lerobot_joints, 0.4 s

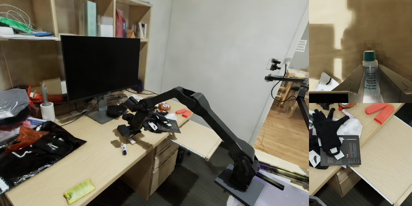R joints 12 148 112 -35 -7 11, 541 136 24, 30 19 -93, 6 -98 -19, 11. Camera -72 600 591, 63 -65 -41, -68 -73 11
{"j1.pos": 11.8, "j2.pos": 148.1, "j3.pos": 112.4, "j4.pos": -34.8, "j5.pos": -7.3, "j6.pos": 11.4, "grip.pos": 13}

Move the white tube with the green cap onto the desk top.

{"j1.pos": 11.9, "j2.pos": 149.3, "j3.pos": 112.5, "j4.pos": -34.1, "j5.pos": -7.0, "j6.pos": 11.4, "grip.pos": 48}
